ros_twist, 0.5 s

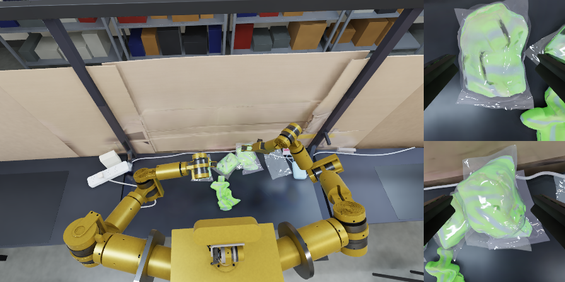R 518 -222 116, 37 19 -91, -9 -97 -24, 91. L 467 60 59, 31 -1 -95, -5 -100 0, 91. Camera -93 35 1292, 51 -3 -86, -6 -100 -1

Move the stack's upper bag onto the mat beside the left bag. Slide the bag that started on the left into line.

right_twist: {linear: {x: 0.015, y: 0.012, z: -0.038}, angular: {x: 0.00, y: -0.01, z: 0.01}}
right_gripper: {position: 0.091}
left_twist: {linear: {x: 0.006, y: 0.000, z: -0.029}, angular: {x: 0.00, y: -0.01, z: 0.03}}
left_gripper: {position: 0.091}
